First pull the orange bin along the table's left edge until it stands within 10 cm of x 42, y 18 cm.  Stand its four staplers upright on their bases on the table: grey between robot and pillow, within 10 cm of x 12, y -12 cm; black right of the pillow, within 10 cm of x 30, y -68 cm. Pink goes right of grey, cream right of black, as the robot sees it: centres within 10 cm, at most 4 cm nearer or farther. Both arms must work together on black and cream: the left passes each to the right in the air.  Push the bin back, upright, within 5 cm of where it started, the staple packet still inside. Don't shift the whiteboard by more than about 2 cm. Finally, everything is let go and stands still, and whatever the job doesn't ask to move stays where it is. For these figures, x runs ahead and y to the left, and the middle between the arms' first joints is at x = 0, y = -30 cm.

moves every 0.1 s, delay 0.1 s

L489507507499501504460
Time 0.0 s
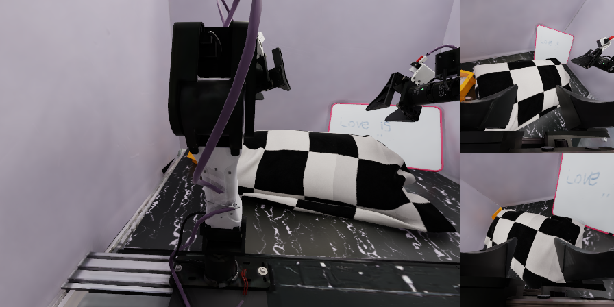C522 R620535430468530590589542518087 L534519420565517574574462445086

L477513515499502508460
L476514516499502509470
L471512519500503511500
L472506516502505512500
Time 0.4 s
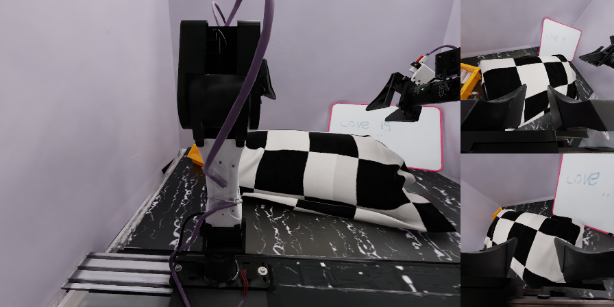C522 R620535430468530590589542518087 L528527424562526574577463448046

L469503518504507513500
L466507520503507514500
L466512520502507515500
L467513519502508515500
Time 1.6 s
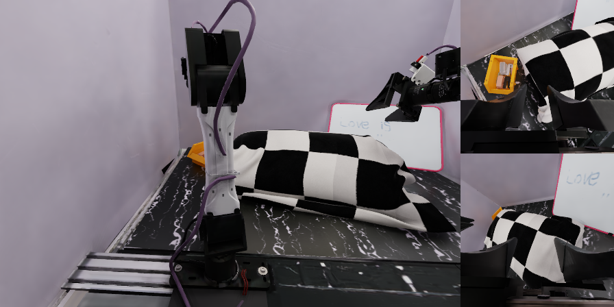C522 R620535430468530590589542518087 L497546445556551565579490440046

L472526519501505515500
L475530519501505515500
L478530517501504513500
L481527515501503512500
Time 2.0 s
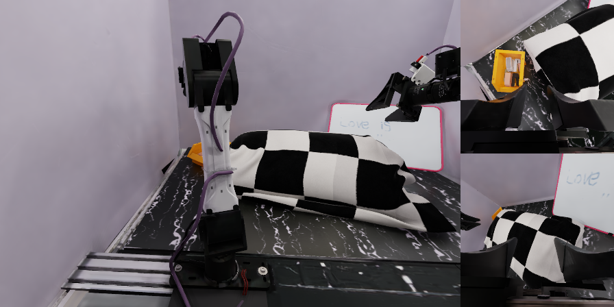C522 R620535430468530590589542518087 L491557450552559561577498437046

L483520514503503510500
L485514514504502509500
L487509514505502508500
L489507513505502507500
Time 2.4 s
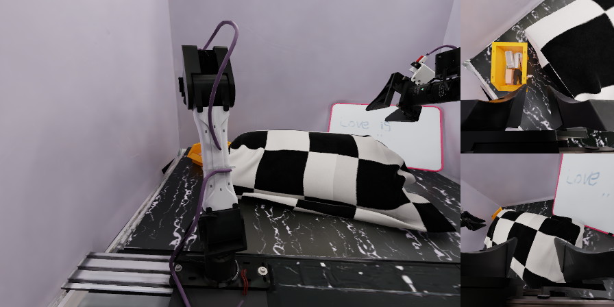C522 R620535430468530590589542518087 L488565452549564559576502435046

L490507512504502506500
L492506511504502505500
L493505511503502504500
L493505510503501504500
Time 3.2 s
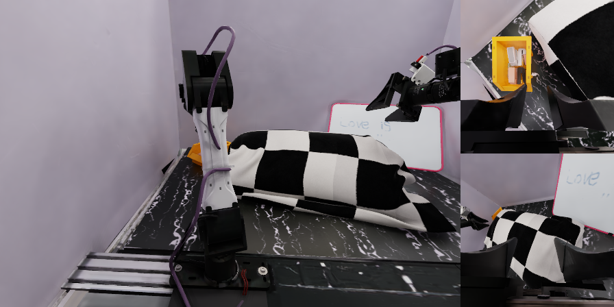C522 R620535430468530590589542518087 L485570455545567559575506435046

L498496508504502502500
L498495507504501501500
L498495507504501501500
L498495507504501501500
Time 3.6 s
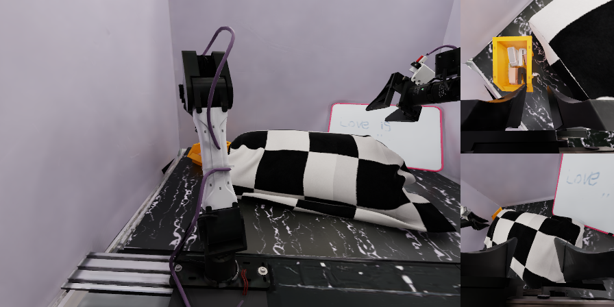C522 R620535430468530590589542518087 L485571455545567559575508434046

L498496505503501501500
L499496504
L499496502
L500496501
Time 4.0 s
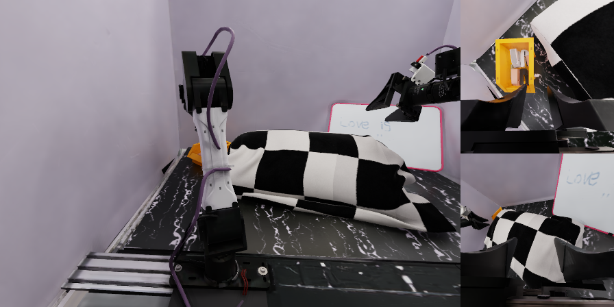C522 R620535430468530590589542518087 L485570456545566560574510434046

L500498500
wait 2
L498503507499500499500
L495508514497500499500
L493512519496500498500
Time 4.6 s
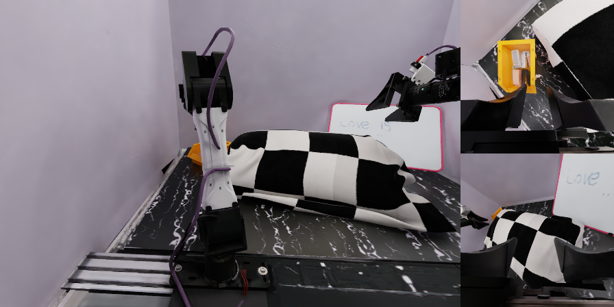C522 R620535430468530590589542518087 L484569459544565562574512434046

L493519516493501497500
L497519504492501497500
L500513496493501497500
L502517490492500497500
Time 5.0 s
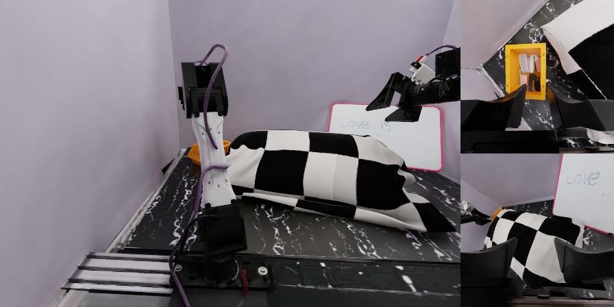C522 R620535430468530590589542518087 L482574466545566560574510434046

L503521491492500497500
L503522492492500497500
L503526492491500497500
L502525492492500497500
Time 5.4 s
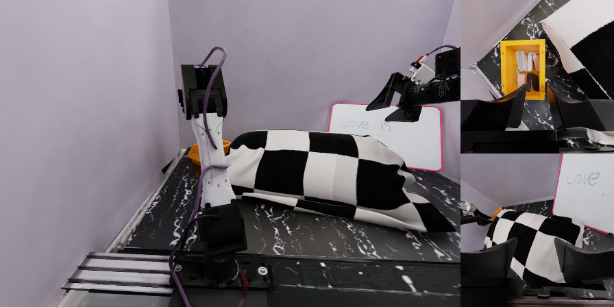C522 R620535430468530590589542518087 L482578465546568557574507433046

L502522492492500497500
L502517492493500497500
L502515492494500497500
L502514492494500497500
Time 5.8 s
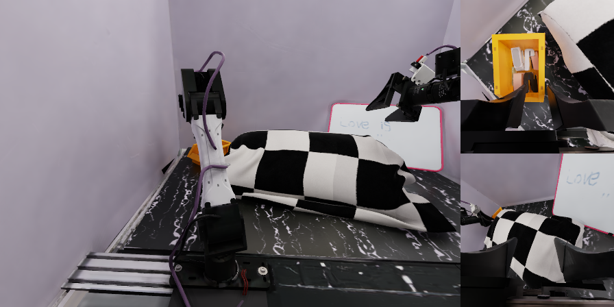C522 R620535430468530590589542518087 L482582465546570555574503433046

L502513492494500498500
L502515492494500497500
L502516492494500497500
L502513493494500497500
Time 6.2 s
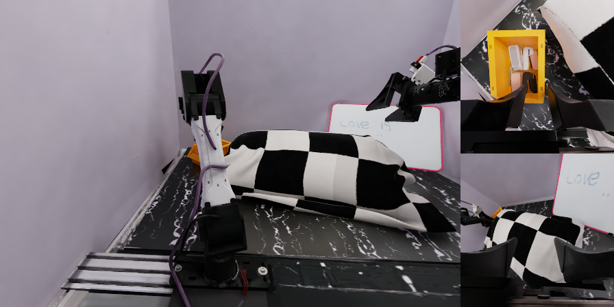C522 R620535430468530590589542518087 L482584465547570554574502433046

L502510493495500498500
L502507493496500498500
L502505492496500498500
L502505492496500498500
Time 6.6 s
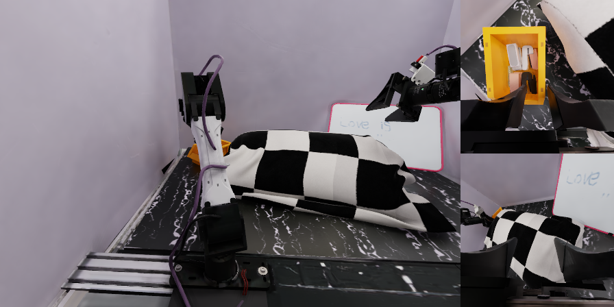C522 R620535430468530590589542518087 L482586465547571553574501433046

L502505492496500498500
L502505493496500498500
L502504494497500498460
L502503495498500499460
L501503497499500499466
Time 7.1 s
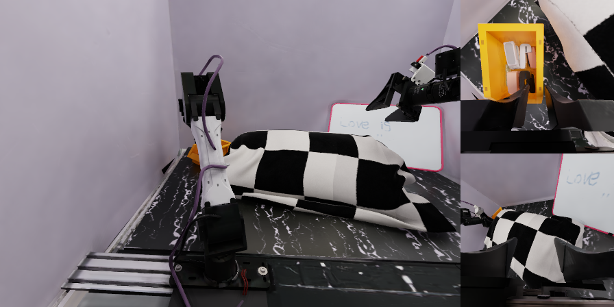C522 R620535430468530590589542518087 L482586463548571551574498433014

L500503499499500500487
L500502499499500500486
L500502499499500500486
L500502499
L500502499
L500502499
L500502499
L500502499
L500502499
L500502499
L500502499
L500502499
L500502499
L500502499
L500502499
L500502499
L499502495499496500490
L499502491499493500490
L498503485499488500490
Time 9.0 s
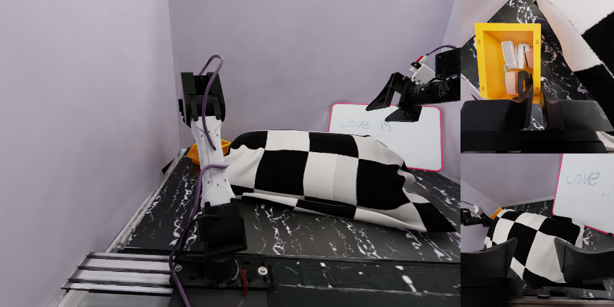C522 R620535430468530590589542518087 L482586463548571552574499433014

L497503480498483499490
L496503476497480500490
L494503474496479500490
L493504474496478501490
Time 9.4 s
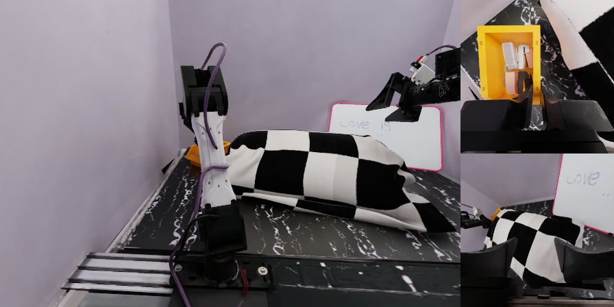C522 R620535430468530590589542518087 L483586459542569559581500442014

L492504475496477501490
L492504475495477501490
L492504475495476500490
L492504475495476500490
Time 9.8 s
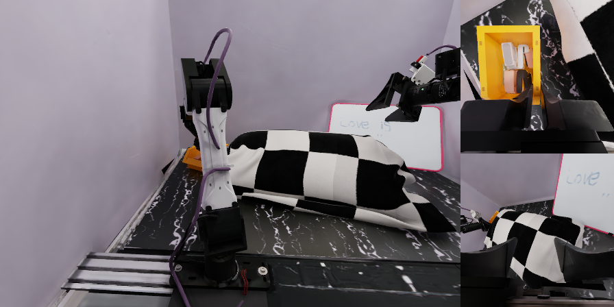C522 R620535430468530590589542518087 L482586454533569565589499455014

L492504474495476500490
L492504474495475500490
L492504474495475500490
L492504474495475500490
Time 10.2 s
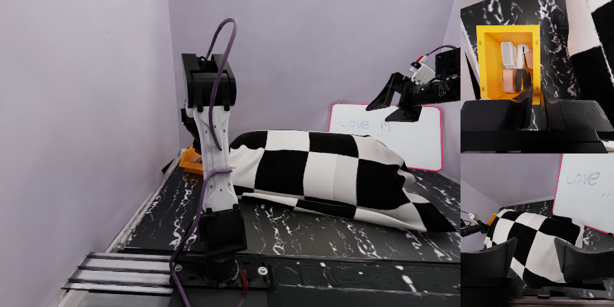C522 R620535430468530590589542518087 L481586449522569569595499470014

L492504475495475500490
L492504475496475500490
L492504474496475500490
L491503473496474499490
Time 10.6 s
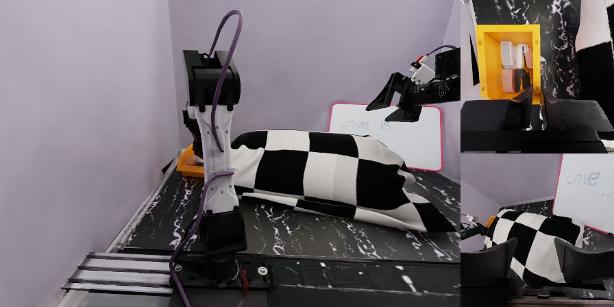C522 R620535430468530590589542518087 L479586444510570571599499486014

L490503473496474499490
L490503474497475500490
L490502474497475500490
L491502476497476500490
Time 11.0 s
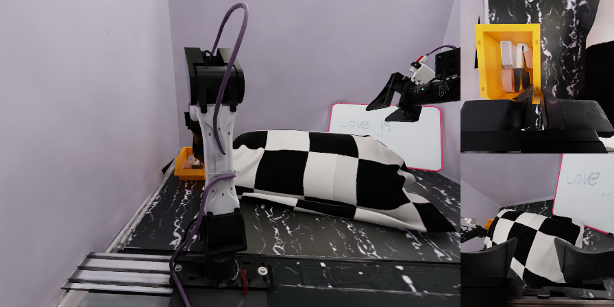C522 R620535430468530590589542518087 L477586440498571571600499504014

L492501478498478499490
L494501482498483500490
L495501485498487500490
L497501487498490500490
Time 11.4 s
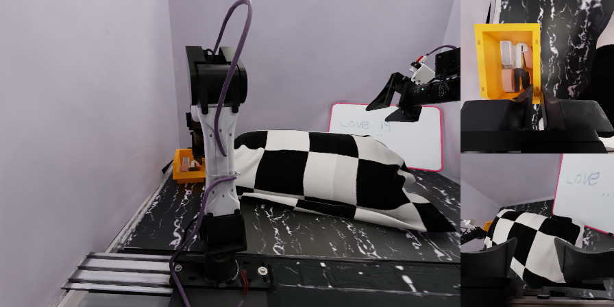C522 R620535430468530590589542518087 L476586437490571569599499515014

L498501488499492500490
L498501489499493500519
L498501489499493500519
L499501490499494500518
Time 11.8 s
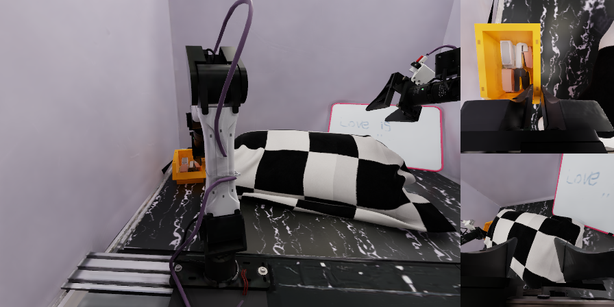C522 R620535430468530590589542518087 L476589434487574566598498521030

L499492501502498502500
L498483510506500503500
L498484511506502503500
L499484511506502502500
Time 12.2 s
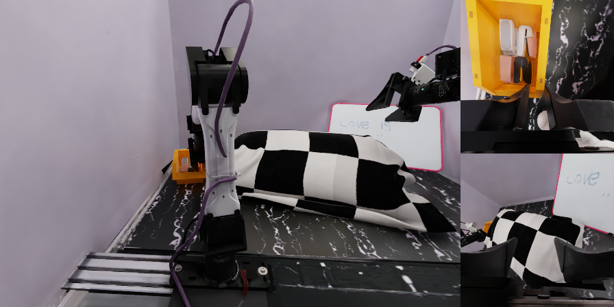C522 R620535430468530590589542518087 L475590431485576563597499525032

L499470511510503503500
L499456511514502504500
L486455511509503507491
L473461510501503508491
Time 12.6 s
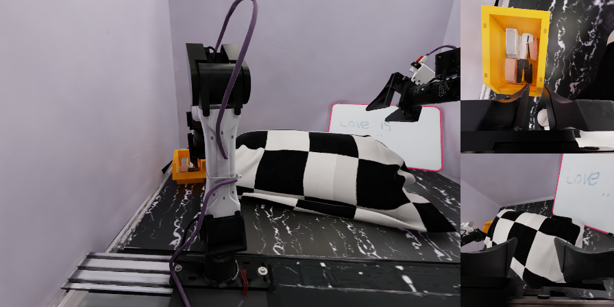C522 R620535430468530590589542518087 L475582432483570569597499525030

L473478509496503507494
L468496504489502507500
L471513498484502506500
L472520497482502505500
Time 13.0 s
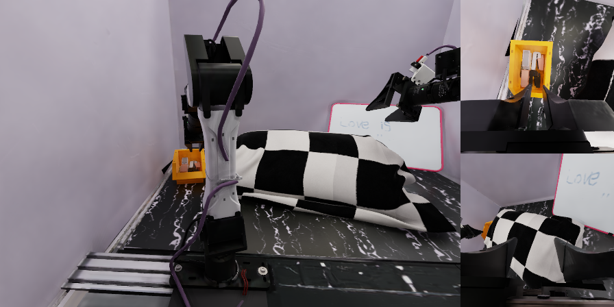C522 R620535430468530590589542518087 L467573435479570568597506524023

L473516497484502505500
L480511497489502504500
L483508498490502504500
L485508500491502503500
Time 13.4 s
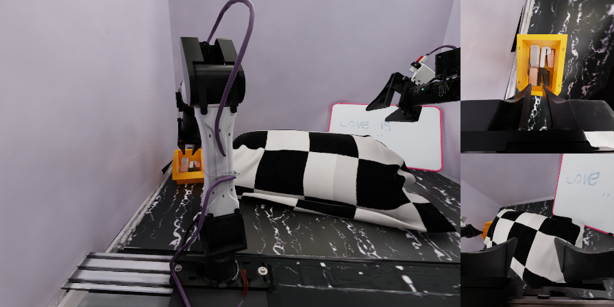C522 R620535430468530590589542518087 L462575434477576560597512522023

L484509502492502503500
L483510501492501503500
L483510500492501502500
L483509501492501502500
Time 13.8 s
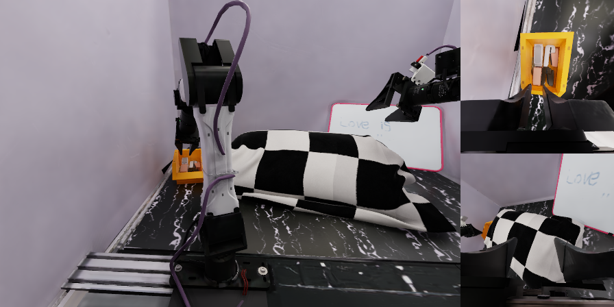C522 R620535430468530590589542518087 L459576434475579556597515521023

L484508502493501502500
L487508501494501502500
L491509500495501501500
L493508501496501501500
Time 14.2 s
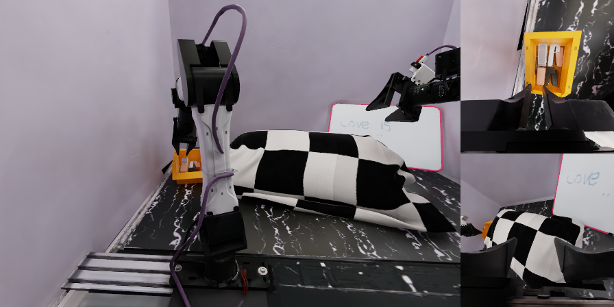C522 R620535430468530590589542518087 L457576434474581553596517520023

L493507502497501501500
L493507503
L493507503
L494506502
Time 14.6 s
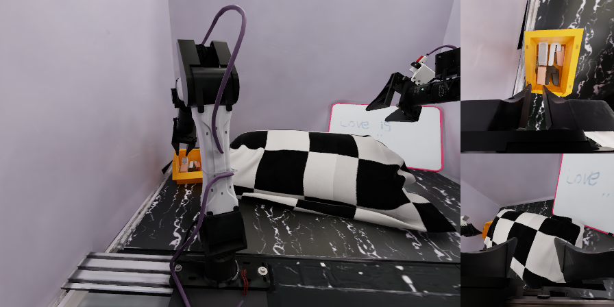C522 R620535430468530590589542518087 L456577435474581552596518520023

L495504501
L498500501
L499498501
hold
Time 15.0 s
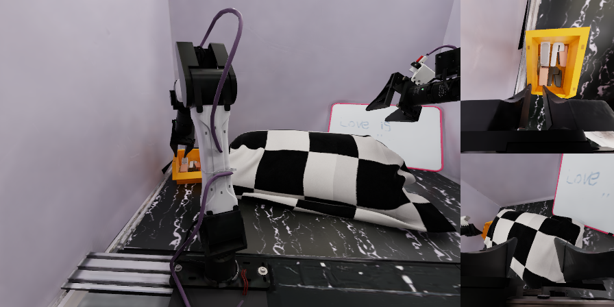C522 R620535430468530590589542518087 L455578435474582551596519519023

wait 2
L505504502499504499500
L510509504498507499500
L510509504498506499500
L509508504499505499500
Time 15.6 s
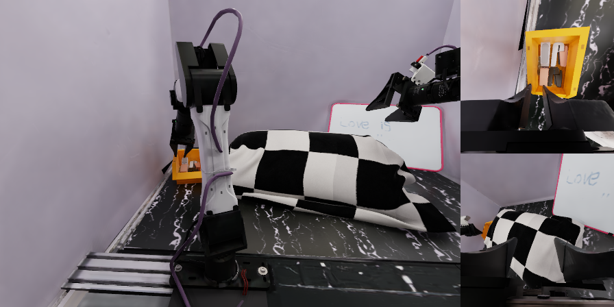C522 R620535430468530590589542518087 L455579435474582551597520517023

L507505503500503499500
L507503503500503499500
L507503503500503499500
L507503503500503499500
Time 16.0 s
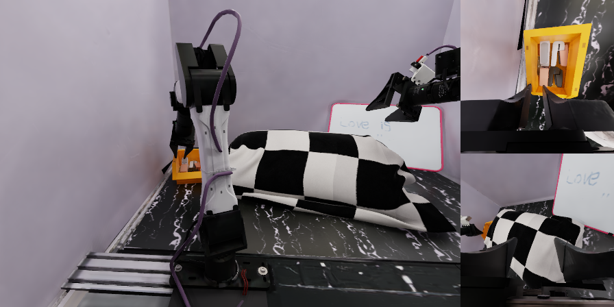C522 R620535430468530590589542518087 L455579435475583550597520516023

L507509503499502498500
L506516502497502498500
L505521501496501497500
L503522501495501498500
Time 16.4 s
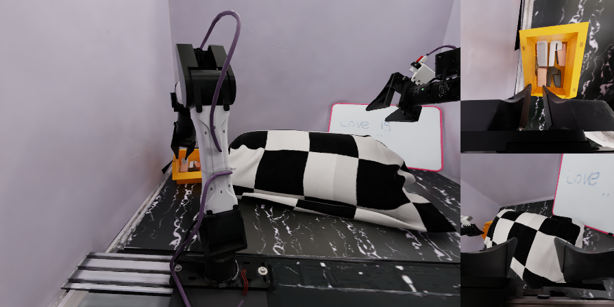C522 R620535430468530590589542518087 L456582435477584549597519514023

L502517501497500498514
L502512501498500499514
L501509501499500499510
L500508501499500499500
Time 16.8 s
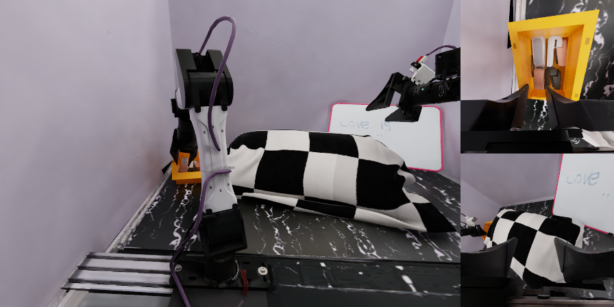C522 R620535430468530590589542518087 L457586435479586546598517512037

L500511501498500499500
L499512501497500499500
L499512501
L499507501
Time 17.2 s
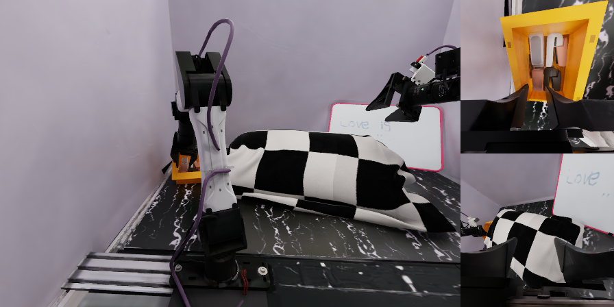C522 R620535430468530590589542518087 L457590435480588543598516511037

L498505502499499501500
L498505502
L498508502498499500500
L498506502
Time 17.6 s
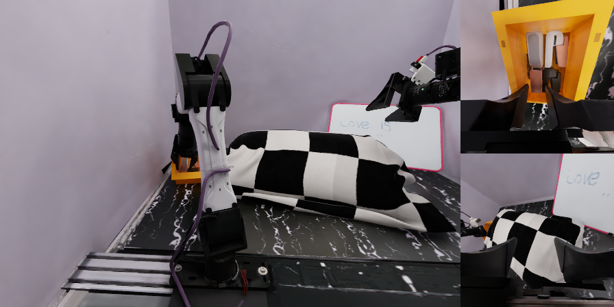C522 R620535430468530590589542518087 L457592434481589542598516511037

L498503503
L498499502
L498499502
L498499502
L498499502
L498499502
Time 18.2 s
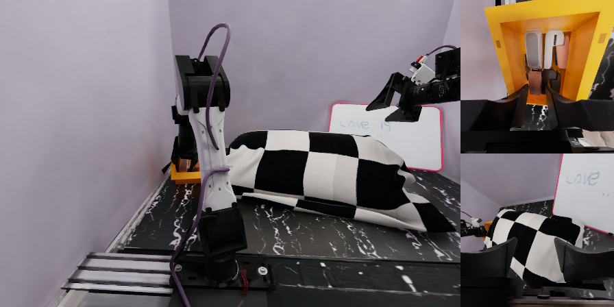C522 R620535430468530590589542518087 L457593435482589541598515511037

L498499501
hold
hold
hold
L499499500500500501462
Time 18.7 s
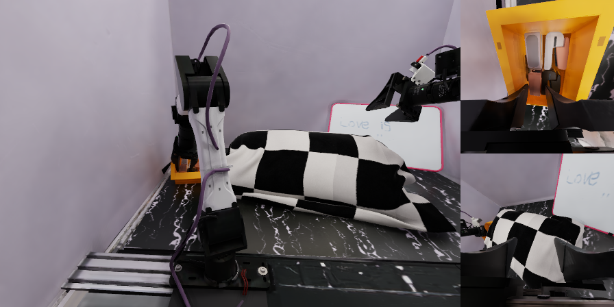C522 R620535430468530590589542518087 L457593435481589541598515511037

L499499500500500501462
L500500500501500500475
L501500500501500500475
L501500500501500500475
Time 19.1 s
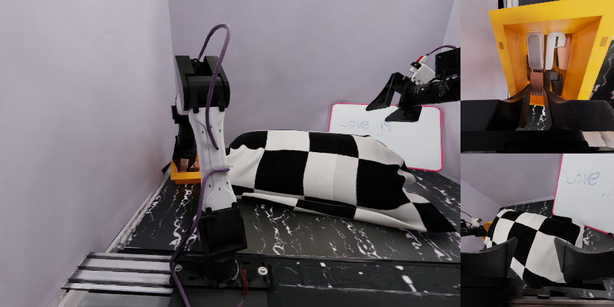C522 R620535430468530590589542518087 L457593435480589541598516511025

L503488497503500501490
L505475494506500502490
L506455492511500503490
L507435491516500505490
L515428483517502505490
L523433472515504504490
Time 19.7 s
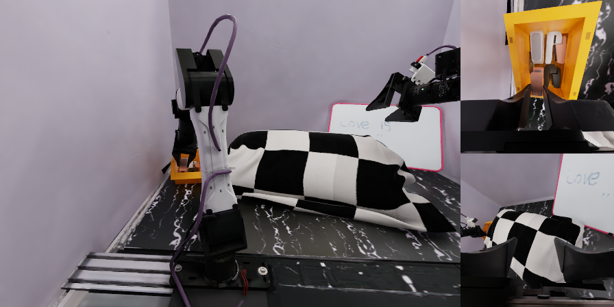C522 R620535430468530590589542518087 L457580433477584550597519513025

L530459461508506501490
L532480457502508498490
L532496455498509497490
L527504463496508496490
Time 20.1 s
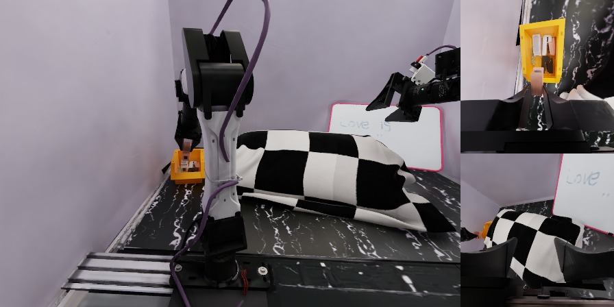C522 R620535430468530590589542518087 L464568423478578558597520511025

L528503463496509497490
L529499463497509497490
L532498457497510497490
L528498463497509497490
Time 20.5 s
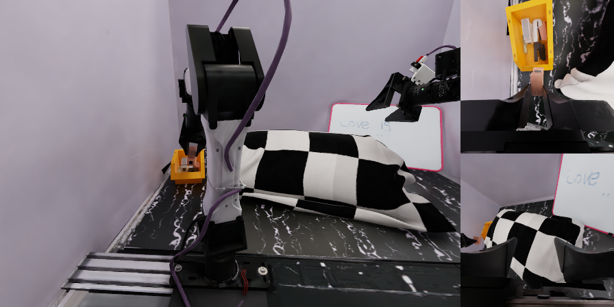C522 R620535430468530590589542518087 L471568413483580557598518504025

L530499464497509497490
L532503464496509496490
L537507458495510496490
L531506463496508496490
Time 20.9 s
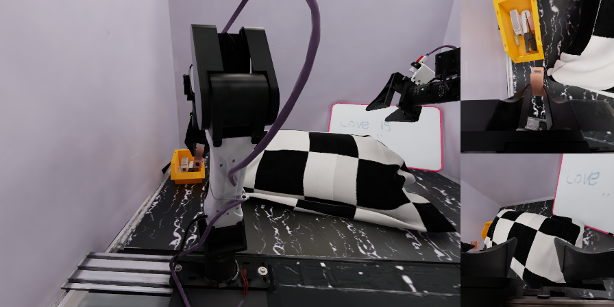C522 R620535430468530590589542518087 L479566403488580558599517497025

L532505464496508496490
L534507466496507496490
L540510462494508496490
L533510467495505496490
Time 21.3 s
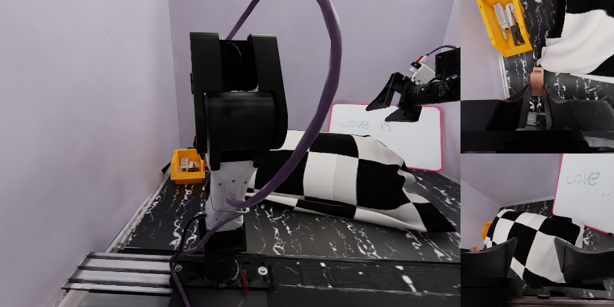C522 R620535430468530590589542518087 L489565395495581559598515488025

L532509467495503496490
L531511468494501497490
L537513466494502497490
L530512470494501497490
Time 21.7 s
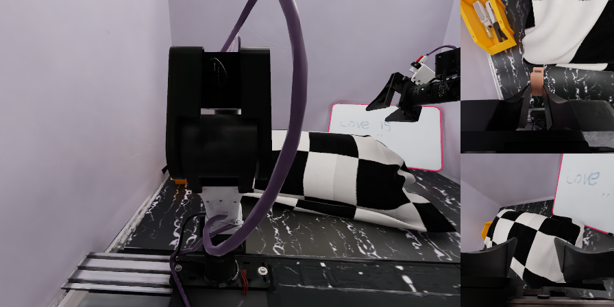C522 R620535430468530590589542518087 L500565388502581558597512479025

L527512472495499498490
L528512473494498499490
L534514472494499499490
L527513476495499499490
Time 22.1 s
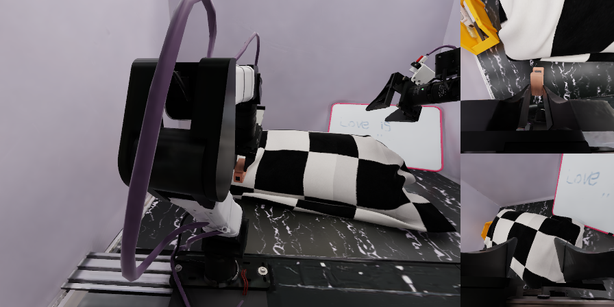C522 R620535430468530590589542518087 L512565381508582556595510472025

L523513477496496499490
L524513479496495500490
L531513477496497500490
L525513481496497501490
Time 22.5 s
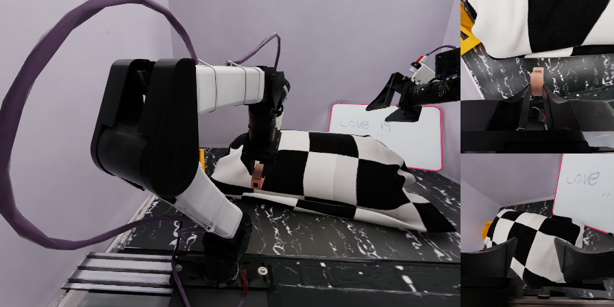C522 R620535430468530590589542518087 L523567375513583554594507467025

L523512483497495501490
L524510485498495501490
L530508483499496501490
L525506486499497500490
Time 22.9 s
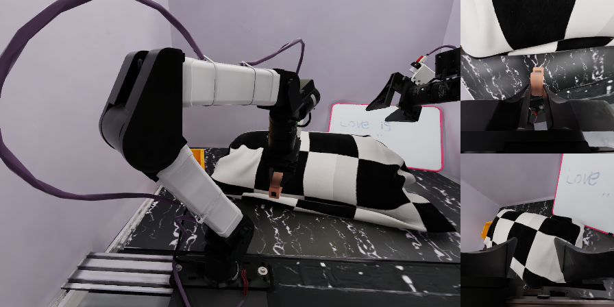C522 R620535430468530590589542518087 L533571368514586550593507463025

L526506489500496499490
L528505491502496498490
L535508490502497498490
L531520492502498497490
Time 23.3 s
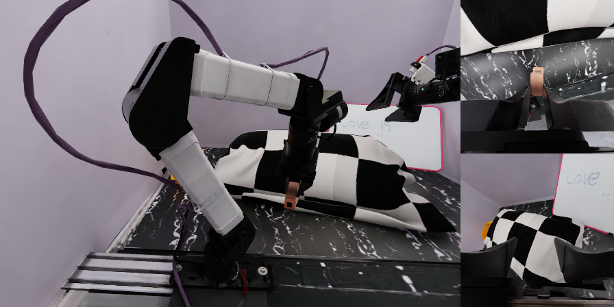C522 R620535430468530590589542518087 L542574363513587547592507461025

L522527498503496496490
L512529503504495496490
L503533503503496501490
L501530503501497503490
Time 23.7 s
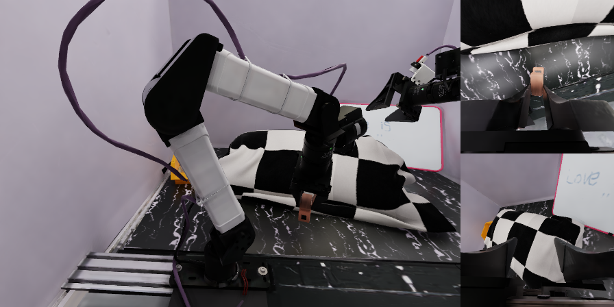C522 R620535430468530590589542518087 L548582361515587547592505461025

L500527504501497504490
L498523504501497504490
L496517503502498504490
L495515503501498505490
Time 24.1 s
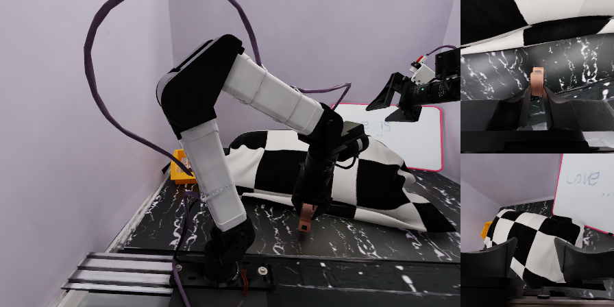C522 R620535430468530590589542518087 L549588361512588546592507462025

L494513502501498506490
L493515502500498507490
L492514501500498508490
L493513502500498507490
